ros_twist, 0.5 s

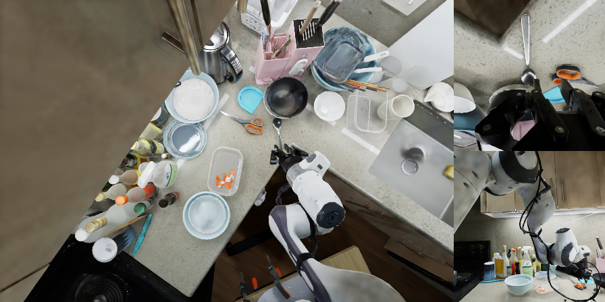R 680 -214 105, 53 -14 -84, 33 94 5, 31. Camera 718 3 861, 5 -3 -100, -44 -90 0

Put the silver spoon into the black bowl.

twist: {linear: {x: -0.019, y: -0.026, z: -0.006}, angular: {x: -0.05, y: -0.03, z: -0.01}}
gripper: {position: 0.031}
